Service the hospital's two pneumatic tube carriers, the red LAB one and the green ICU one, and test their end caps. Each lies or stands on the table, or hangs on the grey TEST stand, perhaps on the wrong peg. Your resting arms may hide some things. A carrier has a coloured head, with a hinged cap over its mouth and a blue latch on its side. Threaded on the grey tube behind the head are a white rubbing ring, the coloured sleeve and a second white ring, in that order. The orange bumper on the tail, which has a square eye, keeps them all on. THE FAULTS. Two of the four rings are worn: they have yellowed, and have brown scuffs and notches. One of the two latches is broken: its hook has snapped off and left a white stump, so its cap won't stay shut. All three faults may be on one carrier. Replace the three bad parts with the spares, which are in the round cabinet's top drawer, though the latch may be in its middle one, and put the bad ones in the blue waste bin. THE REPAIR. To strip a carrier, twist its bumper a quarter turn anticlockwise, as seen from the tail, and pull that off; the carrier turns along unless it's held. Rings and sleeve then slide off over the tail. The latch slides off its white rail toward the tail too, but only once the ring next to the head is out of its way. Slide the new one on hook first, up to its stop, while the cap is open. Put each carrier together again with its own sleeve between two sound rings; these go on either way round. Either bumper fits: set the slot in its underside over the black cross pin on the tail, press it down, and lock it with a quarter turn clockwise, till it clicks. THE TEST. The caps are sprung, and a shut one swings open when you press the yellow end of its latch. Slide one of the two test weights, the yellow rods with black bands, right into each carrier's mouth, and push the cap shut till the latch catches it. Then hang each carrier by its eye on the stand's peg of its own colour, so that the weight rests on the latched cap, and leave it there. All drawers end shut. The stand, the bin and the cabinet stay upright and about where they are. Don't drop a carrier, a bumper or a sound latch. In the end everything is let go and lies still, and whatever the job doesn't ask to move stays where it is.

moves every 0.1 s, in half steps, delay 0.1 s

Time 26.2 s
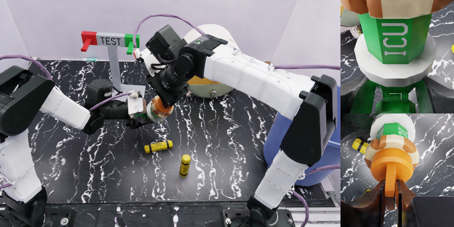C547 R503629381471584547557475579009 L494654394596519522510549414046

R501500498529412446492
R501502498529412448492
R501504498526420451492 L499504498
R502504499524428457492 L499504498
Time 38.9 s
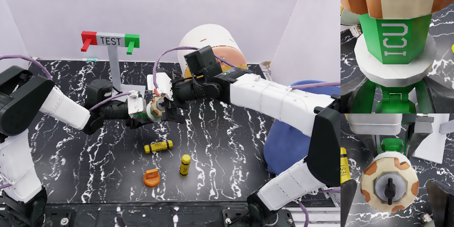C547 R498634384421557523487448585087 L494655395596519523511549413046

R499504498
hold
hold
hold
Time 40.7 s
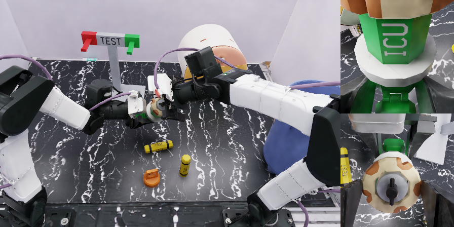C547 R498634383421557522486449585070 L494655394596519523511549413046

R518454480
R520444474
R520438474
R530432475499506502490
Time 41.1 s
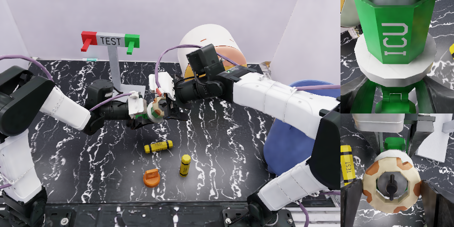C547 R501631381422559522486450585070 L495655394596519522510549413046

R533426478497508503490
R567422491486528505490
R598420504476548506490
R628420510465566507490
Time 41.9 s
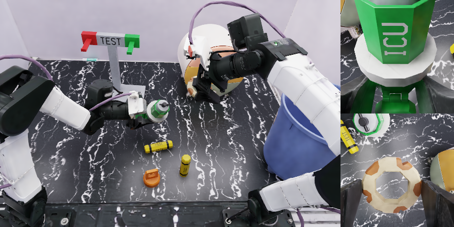C547 R529612384436564544529467590070 L495655394596519522510549413046

R635434462463584515490
R633438455467586516490
R630442451469588516490
R624450447472588517490
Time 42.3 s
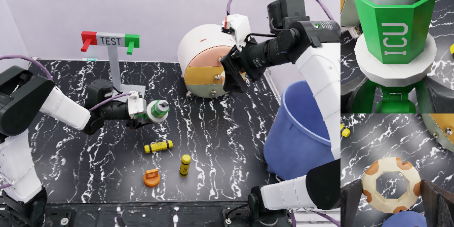C547 R551602382456568558566481573070 L495655394596519522510549413046

R619454445477590516490
R614466446479590517490
R610472447481590516490
R610482454486592515490
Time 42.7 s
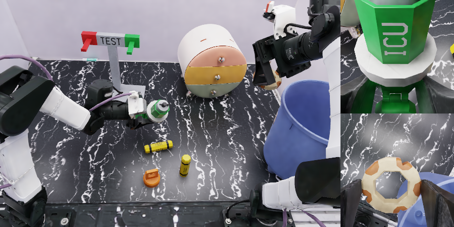C547 R571596376480572566592491537070 L495655394596519522510549413046

R609488457488592515490
R610500462490592514490
R613504465493594511490
R615512465497594510490
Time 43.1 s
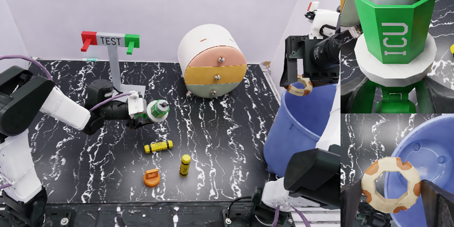C547 R589596370507577564600497493070 L495655394596519522510549413046

R617520466498594508490
R612532469500588506490
R606538475501580502490
R576548488506558500490
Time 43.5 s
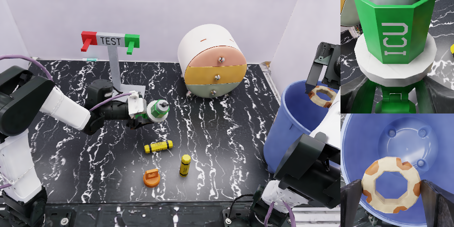C547 R604602363529581551588499452070 L495655394596519522510549413046

R552554498509538496490
R528560505512522493490
R518556509515514492490
R517554513515510490490
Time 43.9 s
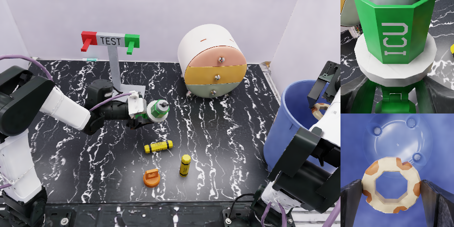C547 R608615361534583544580499440070 L495655394596519522510549413046

R517556515515508490490
R518546517515506490490
R516536517515506490490
R516510519515504490490
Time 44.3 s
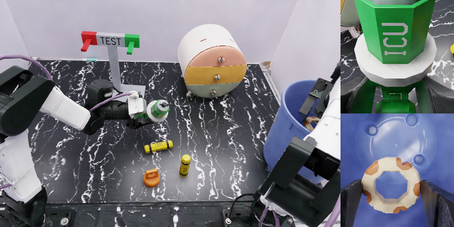C547 R609626361535582544580498439070 L495655394596519522510549413046

R514496518515504492490
R512486516512504493490
R511486511512504495490
R508490510510504494490
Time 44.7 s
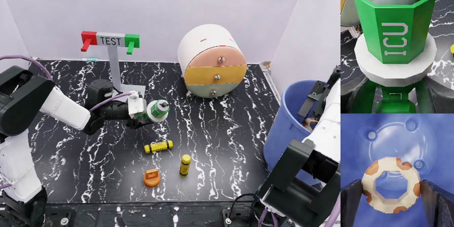C547 R610626362537581546579498439070 L495655394596519522510549413046

R506490508509504496490
R504492507509504496490
R503494503505504497490
hold
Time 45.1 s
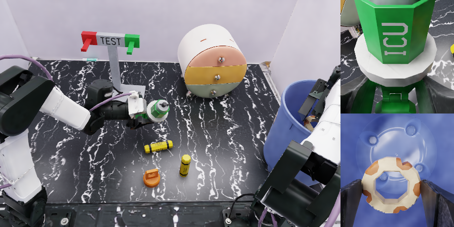C547 R610625363539578549579499438070 L495655394596519522510549413046

hold
hold
hold
hold
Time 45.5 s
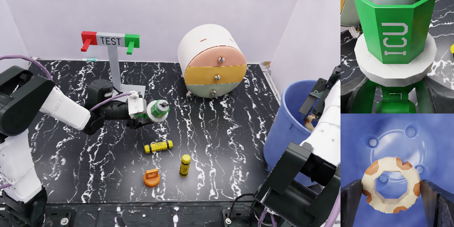C547 R611625363540578549578499437070 L495655394596519522510549413046

R500502500499500502516
R500502500499500502516
R498502499499498502515
hold
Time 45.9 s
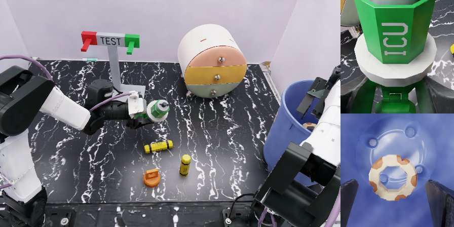C547 R611625363540578549578499437085 L495655394596519522510549413046

hold
hold
hold
R501498498
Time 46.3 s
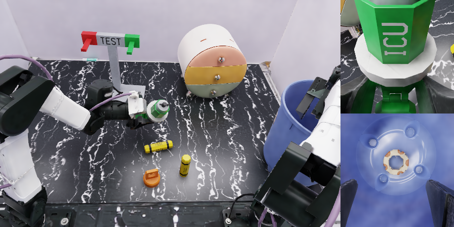C547 R611625363540578549578499437085 L495655394596519522510549413046

R500496500
R500474500
R498450499
R498410499
R496380499
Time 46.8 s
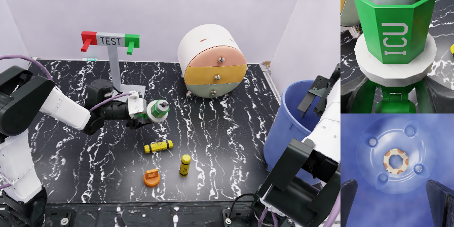C547 R612620364540578548578499437085 L495655394596519522510549413046

R493378494
R489390487
R455426498493476502500
R426452511492454500500
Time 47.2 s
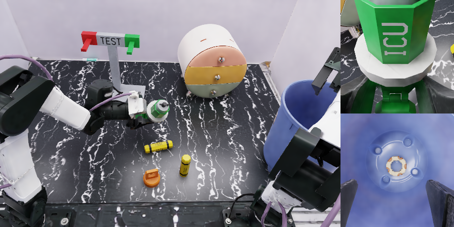C547 R613600366542575551578499437085 L495655394596519522510549413046

R394474525493428494500
R378476537496412491500
R375478538502406486500
R376476535506404485500
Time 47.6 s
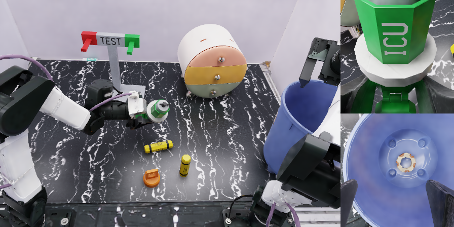C547 R597599372523576561595496470085 L495655394596519522510549413046

R377482533511404484500
R377490533513404483500
R375504534515402483500
R373516538517402484500
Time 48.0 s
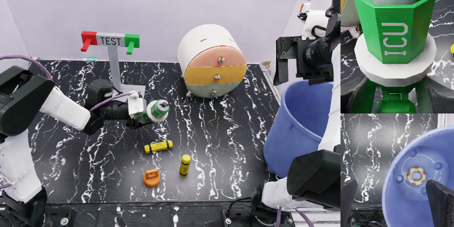C547 R579599377497574567598490516085 L495655394596519522510549413046

R373526540521402485500
R370530541525402486500
R365534540530402488500
R361534539534402489500
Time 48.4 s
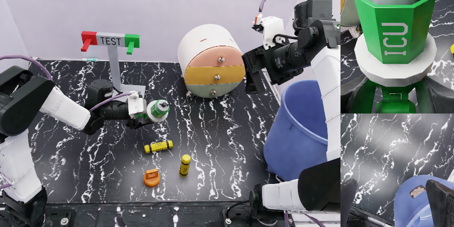C547 R561608382470573562579484558085 L495655394596519522510549413046

R358538534538404492500
R355540529539406494500
R355542522541408495500
R352542517540410497500
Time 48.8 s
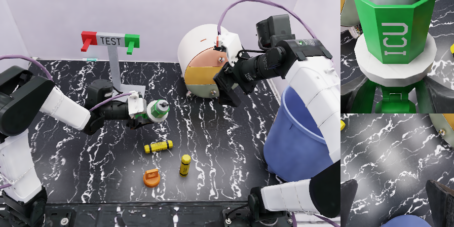C547 R540618384447569550545473585085 L495655394596519522510549413046

R350546511540412498500
R349550504540414498500
R360544497537422500500
R370534491536428504500
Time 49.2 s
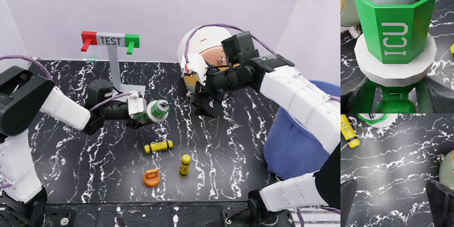C547 R520629384432565533507461592085 L495655394596519522510549413046

R388520494529448506500
R400512495523464506500
R416506498517478507500
R429504501511488505500
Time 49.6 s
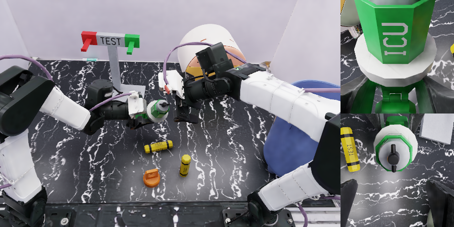C547 R504633383425562523487452587085 L495655394596519522510549413046

R457502505507494504500
R476500506
R487496503
R489494501
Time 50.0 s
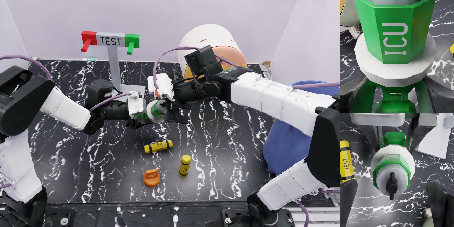C547 R500634384424560523486449585085 L495655394596519522510549413046

R492496500
R492498498
R492498498
R494498498
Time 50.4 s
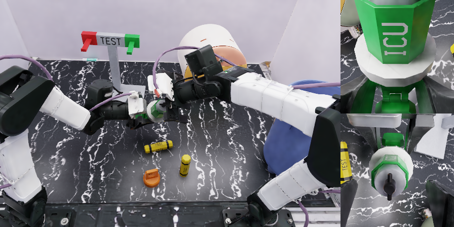C547 R500634384423560524486448585085 L495655394596519522510549413046

R496500499
hold
hold
hold
R496508505500502500481
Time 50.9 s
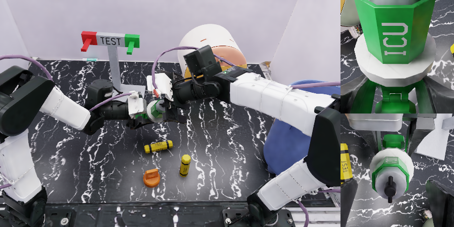C547 R499634384423560523486449585085 L495655394596519522510549413046

R493518509500502500481
R492524512500504500487
R495526511
R498526508498504499500
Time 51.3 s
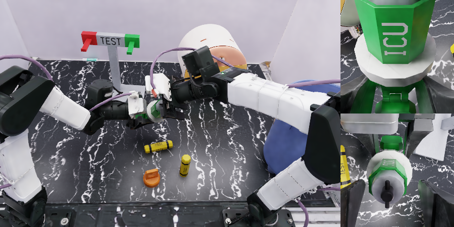C547 R498636385423559524487449585066 L495655394596519522510549413046

R498524506
R498524506498502501500
R498524506
R498524506496502501500
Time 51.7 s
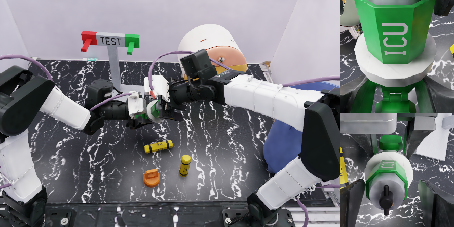C547 R497638386423559525488449585066 L495655394596519522510549413046

R499518502
R502514501
R503510497
R505510497
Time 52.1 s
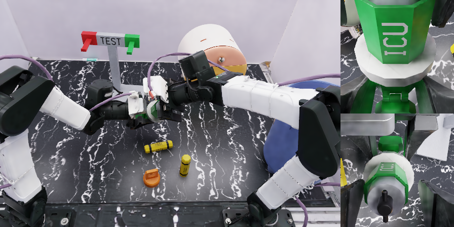C547 R496639387423559525489449585066 L495655394596519522510549413046

R505510497
R505510495
R505510497
R503508497
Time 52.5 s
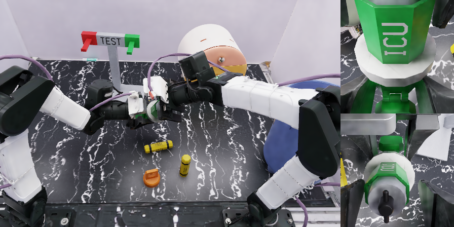C547 R497640387423559525489450586066 L495655394596519522510549413046

hold
hold
hold
hold
R500498500500500500460
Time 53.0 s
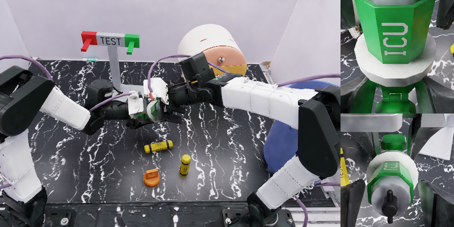C547 R497641387424560525489450586066 L495655394596519522510549413046

R500498500500500500460
R500498500500500500460
R500498500500500500460
R500498500500500500460
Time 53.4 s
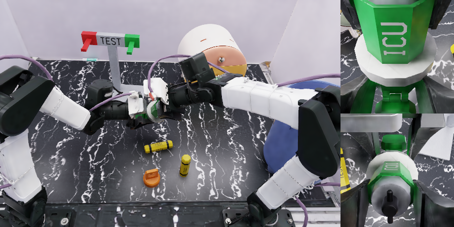C547 R497641387423559525489450586047 L495655394596519522510549413046

R500498500500500500460
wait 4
R504488493
R508476488
R511466482
R517454478
R520446474
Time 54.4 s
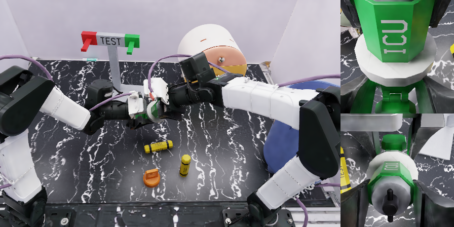C547 R498640386423559525489450586047 L495655394596519522510549413046

R520442472
R520442472
R520444474
R520444474
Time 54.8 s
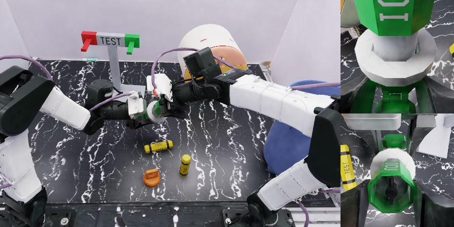C547 R500634383423559525489450586047 L495655394596519521510549413046

R520446474
R520444474
R520444474
R520442472
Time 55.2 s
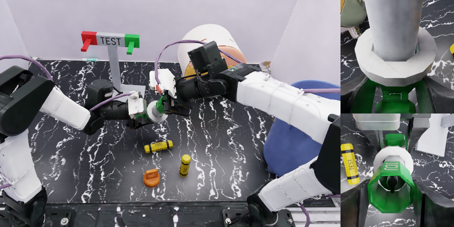C547 R502628380424560524489451586047 L495655394596519522510549413046

R520440472
R534452474499506502490
R551466474498512501490
R573512483484526498490
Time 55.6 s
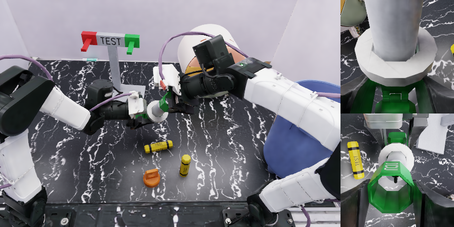C547 R505623376424560525490451587047 L495655394596519522510549413046

R591556492473536493490
R597608495459542484490
R592632496452544479490
R585632492450542478490
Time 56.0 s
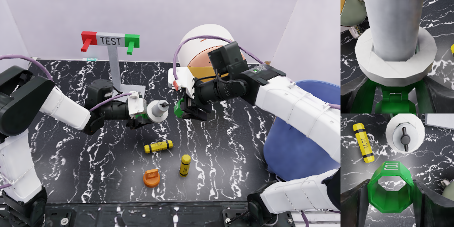C547 R518633376431566528505465594047 L495655394596519522510549413046

R583632492451542476490
R583630483451542476490
R584622473452540477490
R574598466460534481490
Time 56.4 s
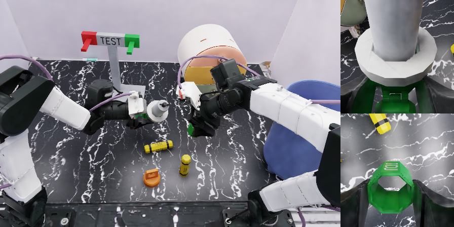C547 R529652374443579523521487597047 L495655394596519522510549413046

R565580466467530485490
R545564473476520489490
R532556480484512491490
R520552489491508493490
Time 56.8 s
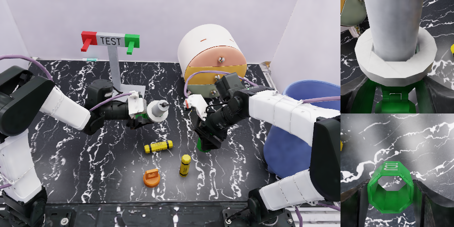C547 R535662370449584517531500595047 L495655394596519522510549413046

R513550497497504495490
R510546503
R509542507
R508528508
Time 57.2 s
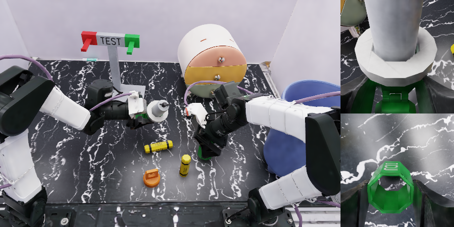C547 R536669368450585515532502595047 L495655394596519522510549413046

R508516508
R509508507
R509508505
R510508501
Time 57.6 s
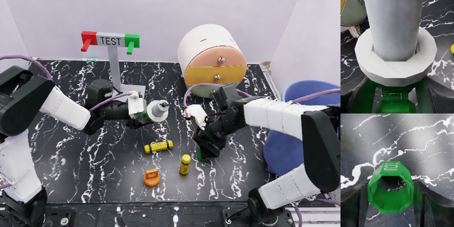C547 R536670369450585517532500595047 L495655394596519522510549413046

R511508499
R509506498
R506504500
hold
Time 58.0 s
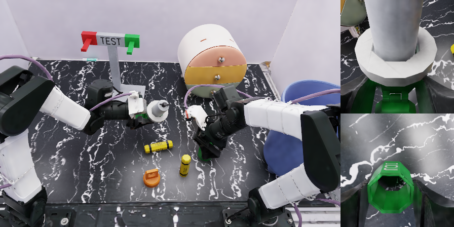C547 R537671369451586517533500594047 L495655394596519522510549413046

hold
hold
hold
R499500498500500500540
R501500498500500500540
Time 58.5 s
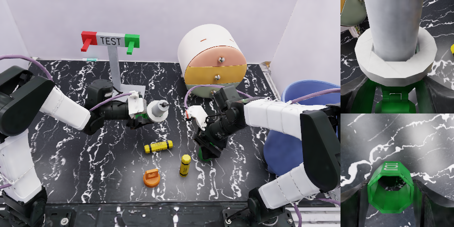C547 R537671369452586517534500594048 L495655394596519522510549413046

R501500498500500500538
hold
hold
hold
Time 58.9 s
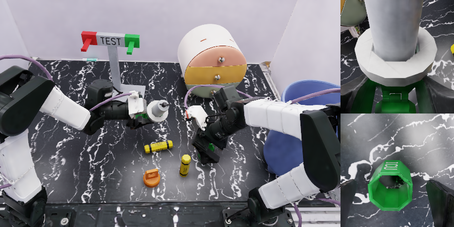C547 R537672369452586517534500594086 L495655394596519522510549413046

hold
R498466499
R500432500
R498402501
R495380511
R469396523517484507500
R446422531526468511500
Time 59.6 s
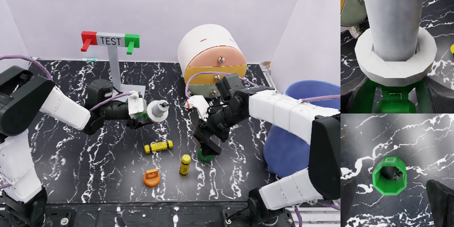C547 R536658372451585520533497594086 L495655394596519522510549413046

R419432540539450517500
R393422551551438524500
R374406565562434531500
R366396567567432535500
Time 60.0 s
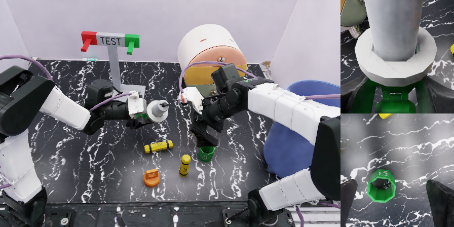C547 R526651376441578521513483598086 L495655394596519522510549413046

R372396558566436533500
R379396548564440532500
R389420534549456526500
R396442525536468520500
